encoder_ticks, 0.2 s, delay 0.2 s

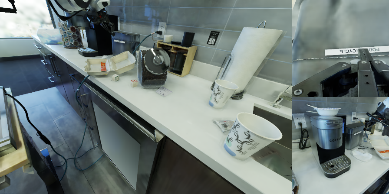R joints 3 14 5 -116 -14 168 14, 728 112 208, 60 7 -79, -9 100 1, 0. Camera 202 -706 298, 64 54 -55, 68 -72 9
2080,2204,2109,727,1889,3955,2208,0

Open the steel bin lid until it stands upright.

2086,2213,2102,738,1881,3957,2212,0
